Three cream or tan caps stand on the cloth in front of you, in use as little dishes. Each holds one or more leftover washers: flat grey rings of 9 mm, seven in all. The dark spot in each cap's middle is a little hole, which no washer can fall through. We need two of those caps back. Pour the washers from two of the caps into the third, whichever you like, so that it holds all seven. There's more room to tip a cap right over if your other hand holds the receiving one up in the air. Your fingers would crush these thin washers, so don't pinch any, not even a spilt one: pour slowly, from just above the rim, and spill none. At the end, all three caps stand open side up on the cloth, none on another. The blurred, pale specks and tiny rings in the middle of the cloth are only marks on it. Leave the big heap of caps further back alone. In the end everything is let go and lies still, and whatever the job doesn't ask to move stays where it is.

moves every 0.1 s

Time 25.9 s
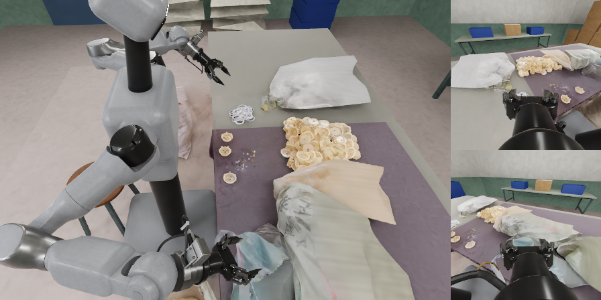C548 R521686322574556536545499411088e378661317 L504691539576558471465499406088e362653530

L502504498500501500500e501500502
L506514492500505499500e506501507
L511528484500509498500e511502514
L513541475499513498500e517502519
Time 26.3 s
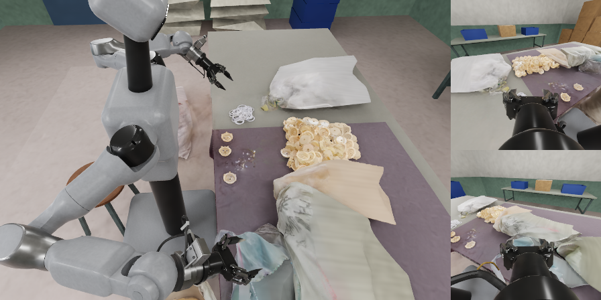C548 R521686322574556536545499411088e378661317 L507698534574557465456501410088e365653534

L511552466499516498500e522501524
L505559458498519499500e525501525
L495563451498520500500e527501525
L486562449498521500500e527499523
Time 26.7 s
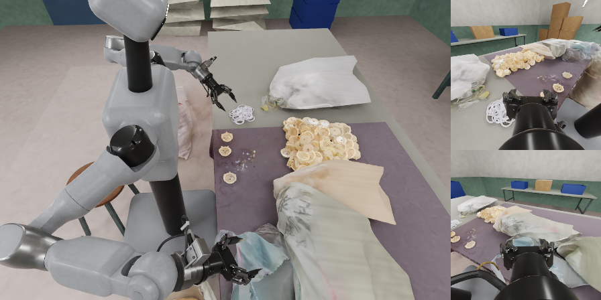C548 R521686322574556536545499411088e378661317 L508720517564554445433502425088e375654543

L478557451498520500500e526498521
L474548458498517501500e523498517
L475536468498513501500e517498513
L483521481499508501500e511499508
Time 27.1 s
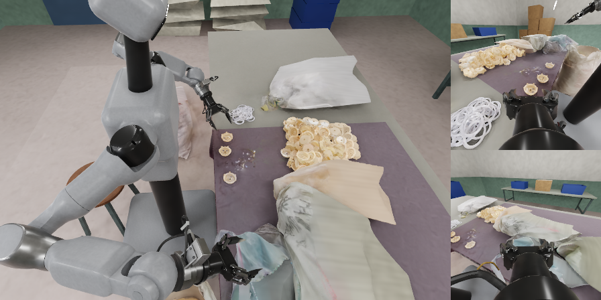C548 R521686322574556536545499411088e378661317 L499737501550553431419501442088e383653550

L493509493500503501500e505499503
L499502499
hold
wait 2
L503504497
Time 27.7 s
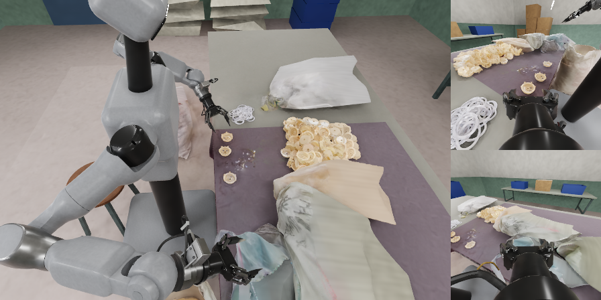C548 R521686322574556536545499411088e378661317 L498739500548553430418501443088e384653551

L506507494
L506508491499501500493
L506509491499501500493
L507509492500501500492
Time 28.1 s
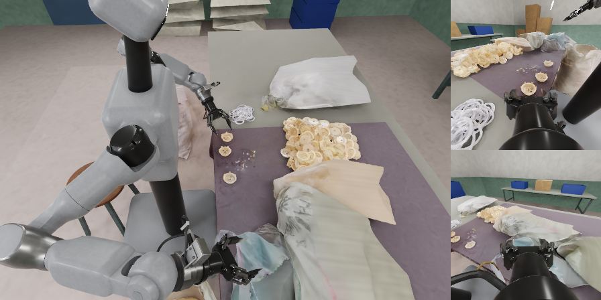C548 R521686322574556536545499411088e378661317 L501742497548553430417500444082e388654553

L507508492
L507508491500500500494
L506508491
L504506493
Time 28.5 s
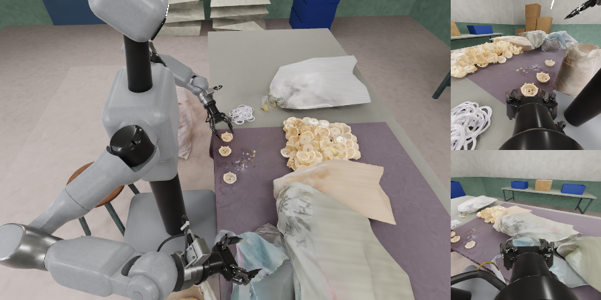C548 R521686322574556536545499411088e378661317 L503745494548553430417500444076e393654555

L503503495
L501502498500500500474
L500501499500500500474
L500500500500500500481
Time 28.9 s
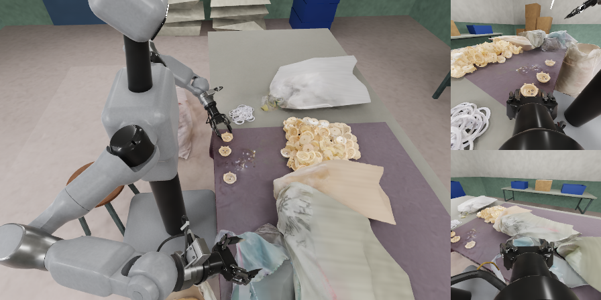C548 R521686322574556536545499411088e378661317 L504746493548553430417500444059e394655556

L500500500500500500491
L500500500500500500491
L500500500500500500491
L500496500
L500493500
L500489499
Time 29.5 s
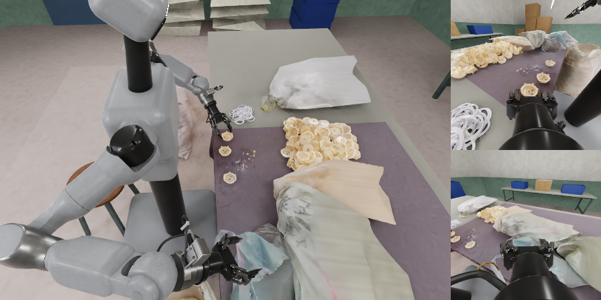C548 R521686322574556536545499411088e378661317 L504744493548553430417500444059e393654555

L500486499
L500490499
L500496499
hold
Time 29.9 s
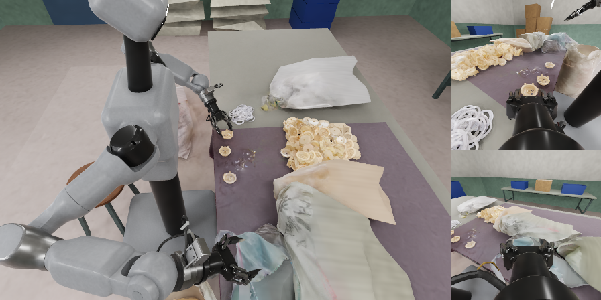C548 R521686322574556536545499411088e378661317 L504741493548553430417501444059e392653555

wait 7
L499497499505507501490
L499495498510513503490
L502492497513516503490
L501492496512516502490
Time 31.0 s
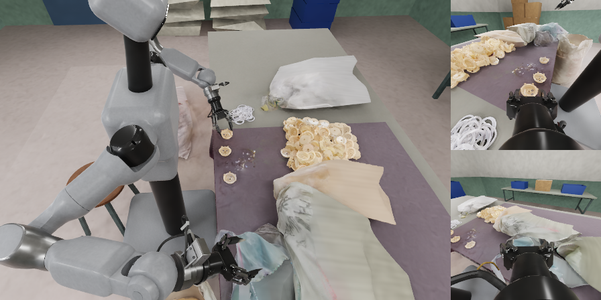C548 R521686322574556536545499411088e378661317 L503740492533564431409503459059e400649559

L500493495512517501490
L501494495512517501490
L502493494512517500490
L502493495512516499490
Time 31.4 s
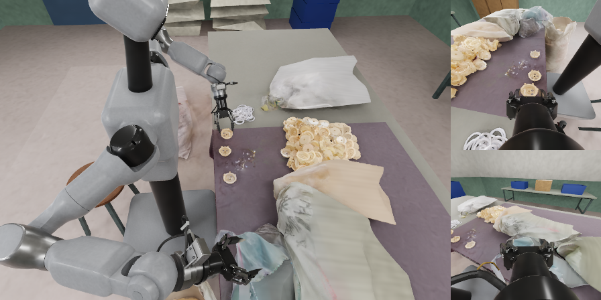C548 R521686322574556536545499411088e378661317 L502738491516576437402506482059e412644563

L501494494512517498490
L501494494512517498490
L501495494511517497490
L501495493511517496490
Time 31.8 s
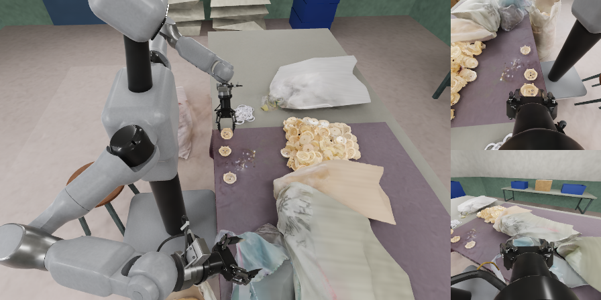C548 R521686322574556536545499411088e378661317 L502737489504585448401509507059e425638565

L500496493510518496490
L500495492510518496490
L501496493509518494490
L501496492508518493490
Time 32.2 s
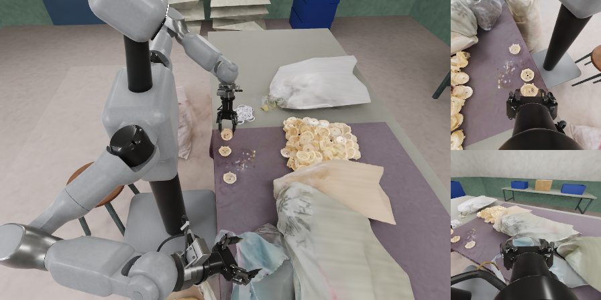C548 R521686322574556536545499411088e378661317 L502735486499592460406513533059e435632565

L500497492506518493490
L500497492505518492490
L500498492504518491490
L500497491503518490490
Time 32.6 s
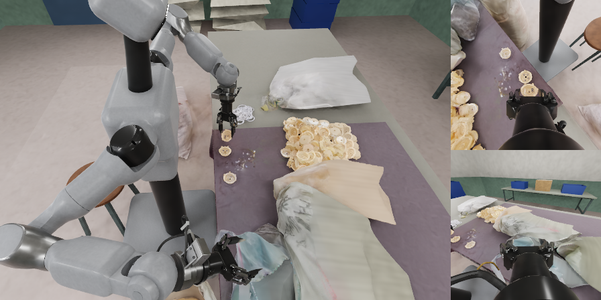C548 R521686322574556536545499411088e378661317 L502735484500595468420520556059e440630565

L500497491503518491490
L499498491502519491490
L500499491502519491490
L499499492501518492490
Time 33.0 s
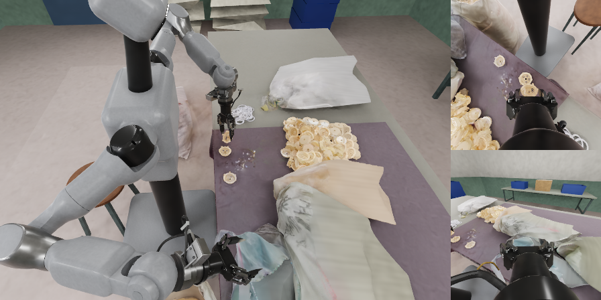C548 R521686322574556536545499411088e378661317 L502734481504595470438526574059e441629565

L498499492502519493490
L498500492503518493490
L498500491503518493490
L497501491503519493490
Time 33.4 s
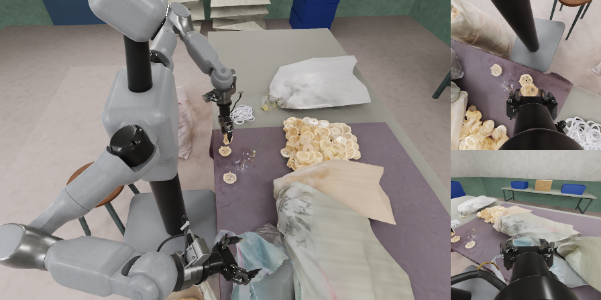C548 R521686322574556536545499411088e378661317 L502734478508596473465528590059e445627564

L497501492504519493490
L497501492505519494490
L497501493505518494490
L498501494505518493490
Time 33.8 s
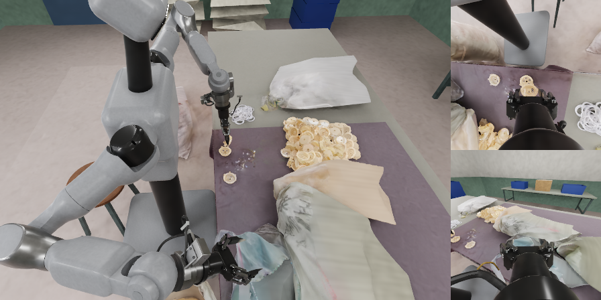C548 R521686322574556536545499411088e378661317 L502734476511597478493523597059e450625563

L497501493505518493490
L497501493506519494490
L497501494506519494490
L498501494505519493490
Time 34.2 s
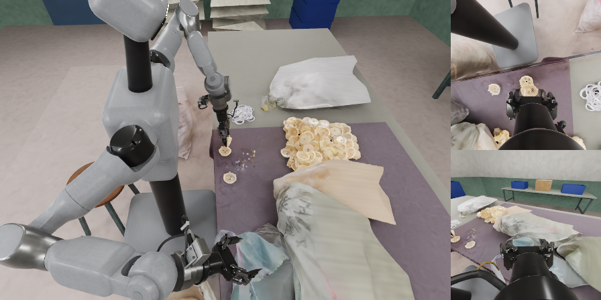C548 R521686322574556536545499411088e378661317 L503734474516597483521514597059e455623561

L497501493504519494490
L495502494504519495490
L496502495503519495490
L496503495503519496490
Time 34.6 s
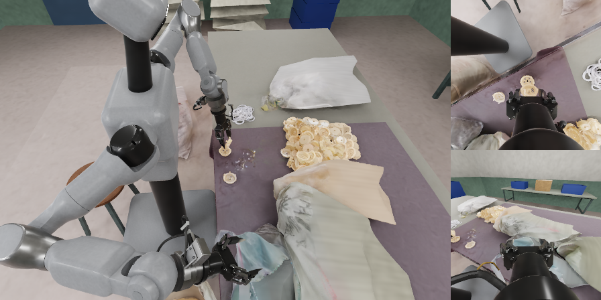C548 R521686322574556536545499411088e378661317 L502735471520596483547506588059e457622560

L497503496502519497490e507489495
L497503495502519497490e507485494
L499502498502519497490
L498502497501520498490
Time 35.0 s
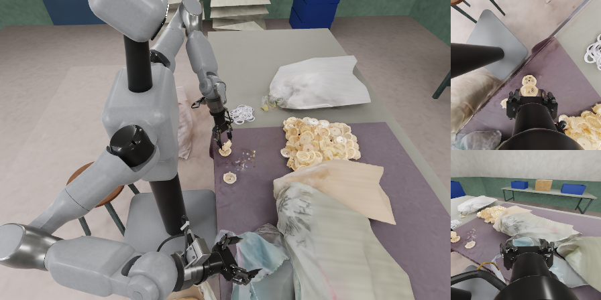C548 R521686322574556536545499411088e378661317 L501735468519596479571502571059e459618558

L500502499501519499490e507481492
L501503500501519499490e512473487
L503502504502511499490
L502501505
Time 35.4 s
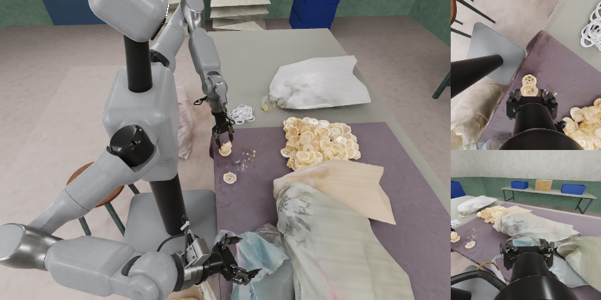C548 R521686322574556536545499411088e378661317 L501736468516596476583500555059e462613556

L501500502
L501501502
L501501502
L501501502
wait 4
L499503502494500496490
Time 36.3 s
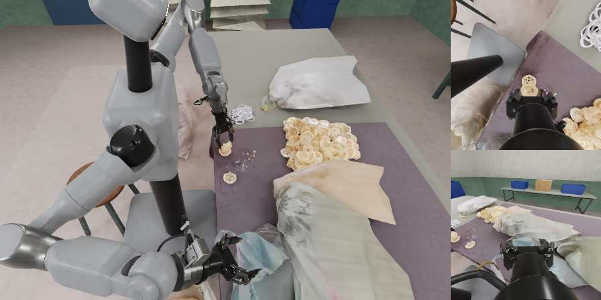C548 R521686322574556536545499411088e378661317 L502736468517595475584499555059e460613557

L499505502488500492490
L493506500486499493490e447522520
L495505499487499494490e452520514
L496505500489499494490
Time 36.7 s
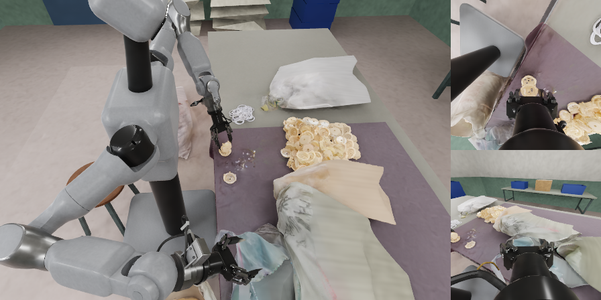C548 R521686322574556536545499411088e378661317 L501738469527587459584499554059e442621563

L499504501489498494490
L499502500490499495490
L500501502493499496490
L499501503495500497490
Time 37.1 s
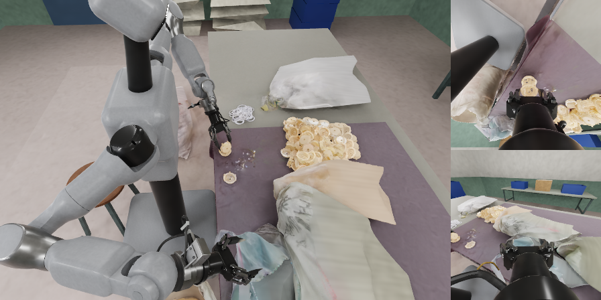C548 R521686322574556536545499411088e378661317 L501739469534579449583500555059e434623564

L499500502494500496490
L499501502494500496490
L498502503495500497490
L499501502494500497490
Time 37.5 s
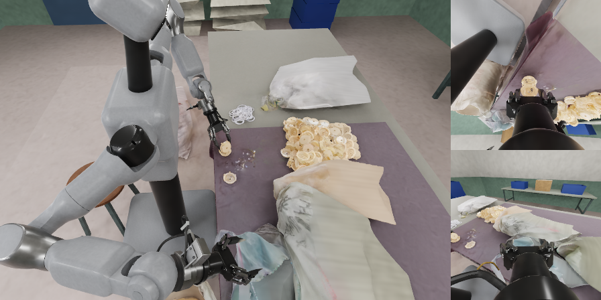C548 R521686322574556536545499411088e378661317 L501739469538572442584500555059e435620564

L499501502494500496490
L498501502494500496490
L498501502493499496490
L498502502492499496490
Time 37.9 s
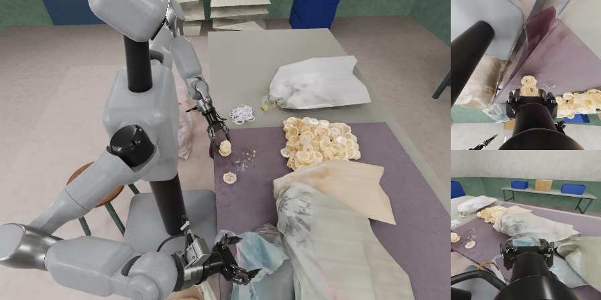C548 R521686322574556536545499411088e378661317 L501738469543563436584499555059e434621564

L498503502492500496490
L498503502493500496490
L498502502493499496490
L498502501496500498490
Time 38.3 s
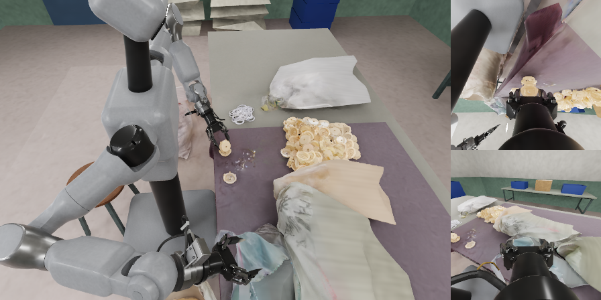C548 R521686322574556536545499411088e378661317 L500739470547554430583499555059e432625565

L499502501
hold
hold
hold
L501496500495495506490
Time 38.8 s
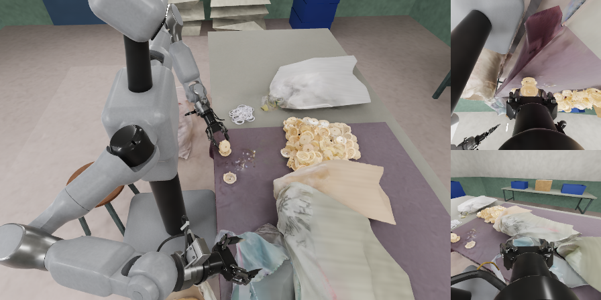C548 R521686322574556536545499411088e378661317 L500739470547554430583502556059e432625565

L500493501492491512490
L499492501491490513490
L499491500491490513490
L499492501490490514490
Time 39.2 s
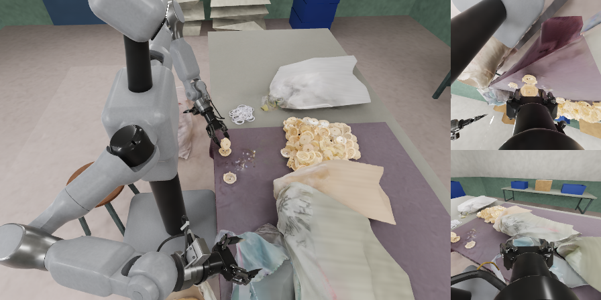C548 R521686322574556536545499411088e378661317 L501736471547554430570525567059e435621564

L499493501490491514490
L499494503491490513490
L500495504492490513490
L499495503491490514490
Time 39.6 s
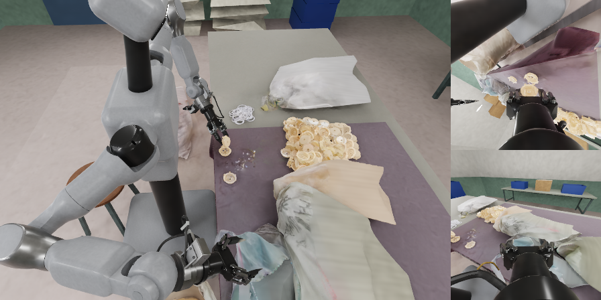C548 R521686322574556536545499411088e378661317 L501734473547553430553547571059e437617563

L500495504490490514490
L499496505491490514490
L500497506491490514490
L500497506491490514490
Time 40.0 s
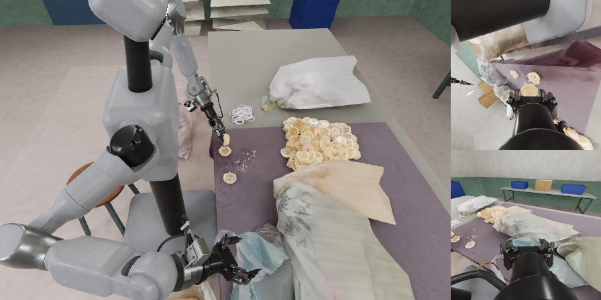C548 R521686322574556536545499411088e378661317 L501732475547553429530566569059e438614562

L501497507491490513490
L501498507492490513490
L501499507492490514490
L501499507491490514490
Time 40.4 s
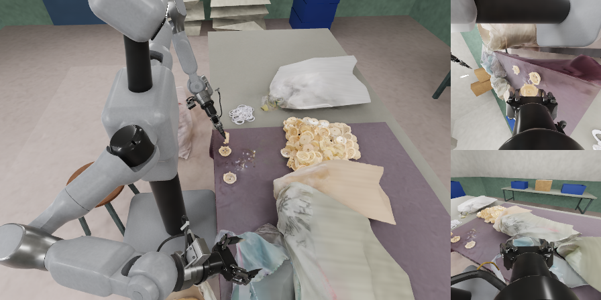C548 R521686322574556536545499411088e378661317 L501732477547553429508577563059e438612561

L501499508491490513490
L501500509491490513490
L501500508491490514490
L502501508491489514490
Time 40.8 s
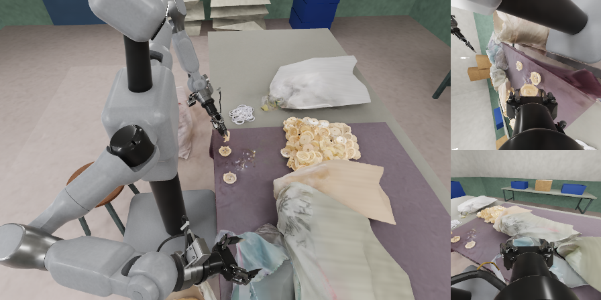C548 R521686322574556536545499411088e378661317 L502731480547552429480585549059e438610561

L502500508491490514490
L501501508491490514490
L502502509492490513490
L501503508492490513490
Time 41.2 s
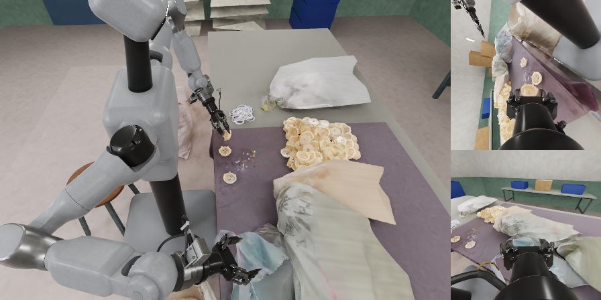C548 R521686322574556536545499411088e378661317 L503731483547552429457584533059e438610560

L500503509492489514490
L499504509491489515490
L499505508491490514490
L500505508492490514490
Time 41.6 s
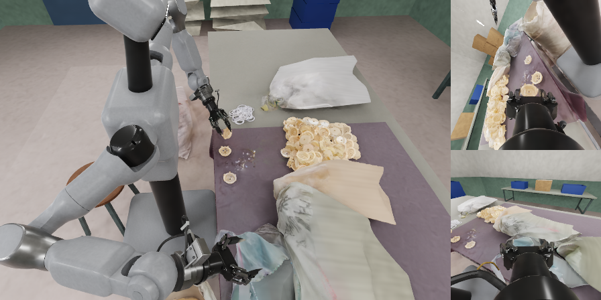C548 R521686322574556536545499411088e378661317 L503732486548552429439577516059e439610560

L501504507491490514490
L501505506491490514490
L501506507492490514490
L500505506491490514490
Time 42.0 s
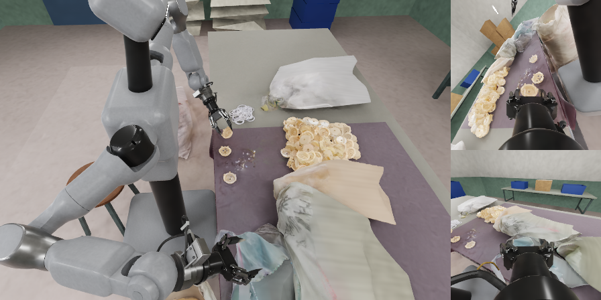C548 R521686322574556536545499411088e378661317 L503734489548552429422562493059e440610560

L500505506491490514490
L500507506491490514490
L500507505491490513490
L500507505491490513490
